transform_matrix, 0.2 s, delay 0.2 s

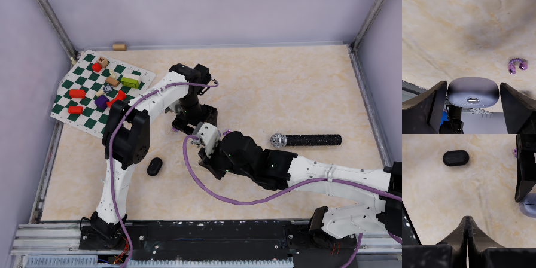R 178 37 165, 40 76 -51, 88 -48 -3, 0. L 319 22 65, -19 -15 -97, 83 -56 -8, 65. Camera -156 10 960, 47 3 -88, 0 -100 -4
right matrix: 0.269 0.877 0.399 0.178 0.432 -0.480 0.763 0.037 0.861 -0.033 -0.508 0.165; gripper: 0.000
left matrix: 0.530 0.826 -0.194 0.319 0.815 -0.559 -0.153 0.022 -0.235 -0.078 -0.969 0.065; gripper: 0.065

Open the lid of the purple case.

right matrix: 0.310 0.869 0.386 0.233 0.543 -0.495 0.678 0.030 0.780 -0.001 -0.625 0.188
left matrix: 0.455 0.827 -0.331 0.310 0.761 -0.554 -0.337 0.018 -0.462 -0.099 -0.881 0.090; gripper: 0.024
